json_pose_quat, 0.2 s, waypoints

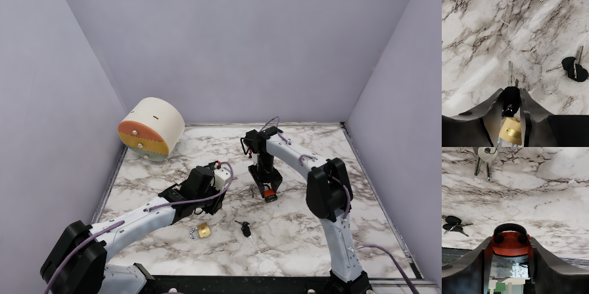R 321 -113 78, -12 -5 -99, 32 -95 1, 43. L 267 76 96, 49 -51 -71, -67 -74 7, 21. Camera -106 35 824, 66 3 -75, 1 -100 -3
{"right": {"position": [0.321, -0.113, 0.078], "rotation": [0.017, 0.985, 0.160, -0.062], "gripper": 0.043}, "left": {"position": [0.267, 0.076, 0.096], "rotation": [0.166, 0.867, -0.320, 0.345], "gripper": 0.021}}

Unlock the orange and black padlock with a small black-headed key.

{"right": {"position": [0.330, -0.111, 0.088], "rotation": [-0.010, 0.997, 0.023, -0.067], "gripper": 0.000}, "left": {"position": [0.281, 0.049, 0.110], "rotation": [0.171, 0.855, -0.328, 0.364], "gripper": 0.000}}
